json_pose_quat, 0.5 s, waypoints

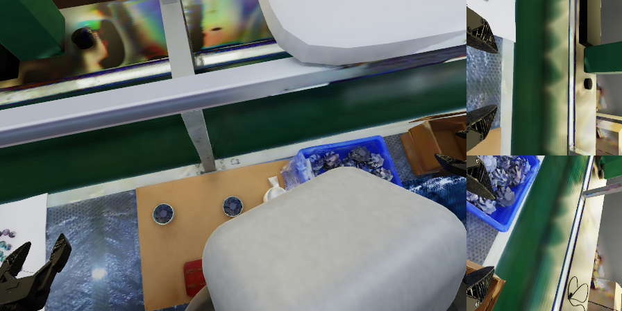R 267 -558 207, 72 39 -57, 47 -88 -1, 92. L 237 496 203, 83 4 -56, 4 -100 -1, 73. Camera 137 54 843, 32 -7 -95, -21 -98 0
{"right": {"position": [0.267, -0.558, 0.207], "rotation": [0.117, -0.860, -0.211, -0.450], "gripper": 0.092}, "left": {"position": [0.237, 0.496, 0.203], "rotation": [0.014, -0.884, -0.013, -0.468], "gripper": 0.073}}

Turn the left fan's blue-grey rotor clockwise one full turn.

{"left": {"position": [0.219, 0.419, 0.172], "rotation": [0.072, -0.899, -0.144, -0.407], "gripper": 0.055}}
